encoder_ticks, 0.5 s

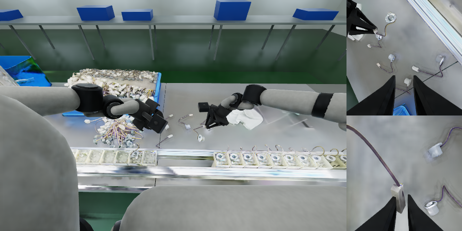R joints -53 50 -66 -99 16 23 -53, 480 -104 102, -4 44 -90, 100 2 -3, 14. L joints -67 77 -81 -122 -10 -18 -32, 394 104 219, 18 -58 -79, -63 55 -55, 23. Torso joints 629. Base. Camera 67 60 594, 70 0 -71, 0 -100 -1
1448,2614,1297,924,2229,2311,1444,14,1281,2930,1127,656,1933,1840,1685,23,629,0,0,2048

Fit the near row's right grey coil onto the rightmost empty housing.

1477,2577,1340,945,2246,2201,1393,0,1320,2920,1118,644,1877,1855,1821,24,629,0,0,2048
